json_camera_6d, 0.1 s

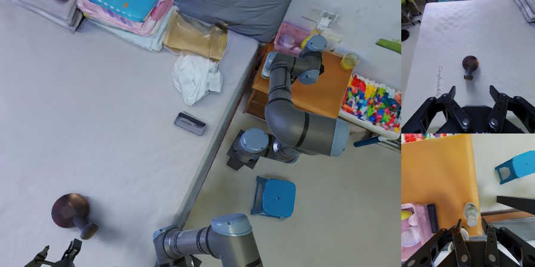R 479 -291 1330, 0 25 97, -52 83 -22, 56. L -456 410 850, -40 0 92, 51 -83 22, 88. Camera 1341, 0 -26 -97
{"right": {"position": [0.479, -0.291, 1.330], "rotation": [0.855, 0.502, -0.132, -0.519, 0.827, -0.216], "gripper": 0.056}, "left": {"position": [-0.456, 0.410, 0.850], "rotation": [-0.765, -0.554, -0.328, 0.507, -0.833, 0.222], "gripper": 0.088}}

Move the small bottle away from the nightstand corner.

{"right": {"position": [0.479, -0.289, 1.336], "rotation": [0.855, 0.502, -0.133, -0.519, 0.826, -0.219], "gripper": 0.056}, "left": {"position": [-0.456, 0.410, 0.850], "rotation": [-0.765, -0.554, -0.328, 0.507, -0.833, 0.222], "gripper": 0.088}}
